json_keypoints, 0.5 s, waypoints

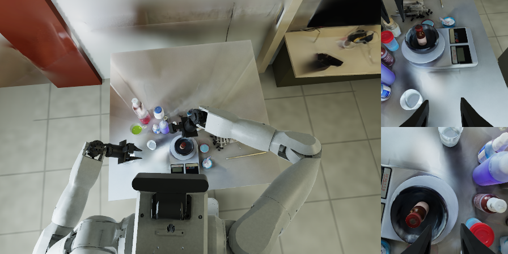R 459 -5 141, -12 41 -91, 97 26 -1, 31. L 339 192 188, 2 -79 -62, -100 -2 -1, 34. Camera 80 -46 1426, 31 0 -95, 2 -100 0
{"right": {"points": [473.0, -53.8, 249.9, 434.1, -11.5, 141.5, 483.7, 1.9, 141.1]}, "left": {"points": [336.5, 286.6, 262.4, 311.8, 191.8, 187.9, 366.0, 192.7, 188.5]}}

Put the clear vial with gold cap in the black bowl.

{"right": {"points": [645.2, -26.1, 195.1, 580.3, 28.1, 106.0, 624.6, 56.7, 106.8]}, "left": {"points": [335.4, 284.8, 261.3, 311.1, 190.0, 186.9, 364.5, 190.9, 187.5]}}
